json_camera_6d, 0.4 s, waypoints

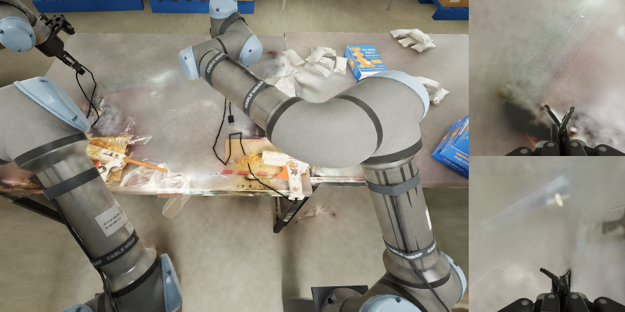R -44 -317 912, -4 28 96, 100 -3 5, 4. L -596 -330 891, 14 32 94, 80 53 -30, 5. Camera 1423, 1 -51 -86
{"right": {"position": [-0.044, -0.317, 0.912], "rotation": [-0.043, -0.960, 0.278, 0.998, -0.029, 0.053], "gripper": 0.004}, "left": {"position": [-0.596, -0.330, 0.891], "rotation": [0.587, -0.789, 0.180, 0.798, 0.526, -0.295], "gripper": 0.005}}

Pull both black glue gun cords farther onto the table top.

{"right": {"position": [-0.056, -0.284, 1.011], "rotation": [0.006, -0.920, 0.392, 1.000, 0.011, 0.011], "gripper": 0.000}, "left": {"position": [-0.564, -0.293, 1.003], "rotation": [0.643, -0.714, 0.277, 0.762, 0.560, -0.325], "gripper": 0.000}}
